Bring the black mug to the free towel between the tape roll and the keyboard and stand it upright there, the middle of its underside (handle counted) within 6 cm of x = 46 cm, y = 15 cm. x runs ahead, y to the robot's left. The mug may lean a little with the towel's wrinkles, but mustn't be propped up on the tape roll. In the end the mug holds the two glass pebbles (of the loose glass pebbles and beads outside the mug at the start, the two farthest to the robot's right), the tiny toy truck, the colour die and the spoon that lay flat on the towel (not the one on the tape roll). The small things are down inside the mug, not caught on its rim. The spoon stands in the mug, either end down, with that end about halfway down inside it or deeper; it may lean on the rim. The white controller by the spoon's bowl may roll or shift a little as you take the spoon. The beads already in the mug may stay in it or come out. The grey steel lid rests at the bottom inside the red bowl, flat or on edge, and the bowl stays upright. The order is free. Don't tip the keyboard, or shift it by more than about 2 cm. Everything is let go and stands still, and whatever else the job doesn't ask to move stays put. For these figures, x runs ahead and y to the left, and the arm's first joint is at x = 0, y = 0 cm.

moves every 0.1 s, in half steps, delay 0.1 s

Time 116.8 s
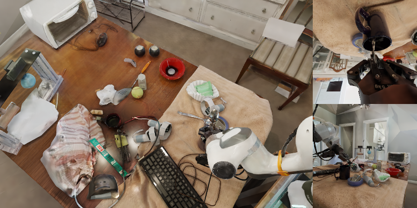C563 R561734346514571569402502518011e631601284

R496504500
hold
hold
hold
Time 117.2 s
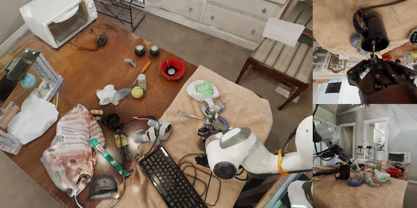C563 R560734346512572569401500517011e631601284

hold
hold
hold
hold
R502498499500500500529
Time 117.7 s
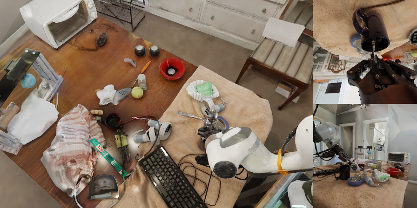C563 R560734346512572569401500517011e631601284

R502498499500500500529
R504498498500500500529
R502498499500500500519
R499478480500500500509
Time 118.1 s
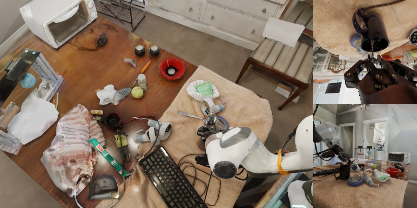C563 R560734346512572569401500517036e631601284

R498456463
R497428453
R504404447
R511388448
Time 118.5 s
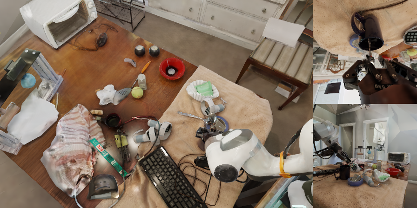C563 R557730343510572569401498516041e634600282

R517382452499502494500
R521414465498502492500
R525448477497502493500
R526478485497502493500
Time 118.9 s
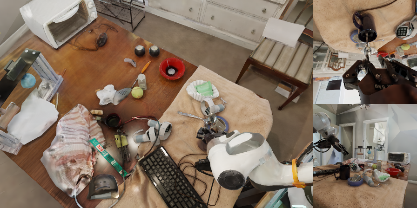C563 R555715337509571570401497516041e644597280

R526494490496502491500
R523496491497502490500
R520496490497502493500
R514494493497502495500
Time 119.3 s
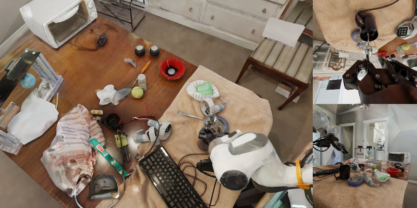C563 R557714337510571569401498516041e646596280

R511494495
R506494499
R503496501
hold
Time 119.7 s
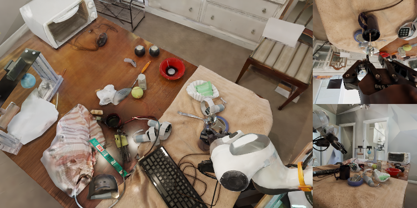C563 R558713336512572569401500516041e647596280

hold
hold
hold
hold
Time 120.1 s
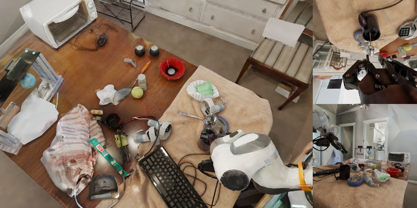C563 R559713336512572569401500516041e648596280

hold
hold
hold
hold
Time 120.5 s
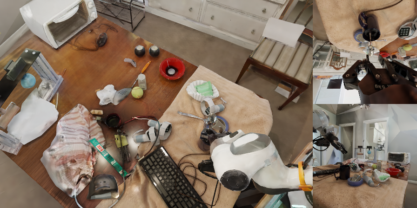C563 R558713336512572569401500516041e648596280

hold
hold
hold
hold
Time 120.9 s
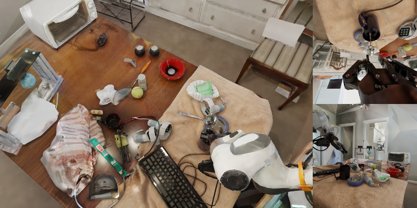C563 R558713336512572569401500516041e648596280

hold
hold
hold
hold
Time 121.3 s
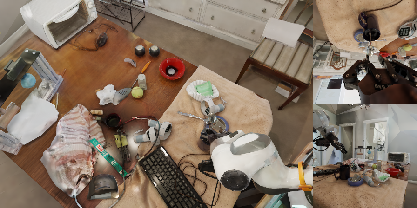C563 R558713336512572569401500516041e648596280

done
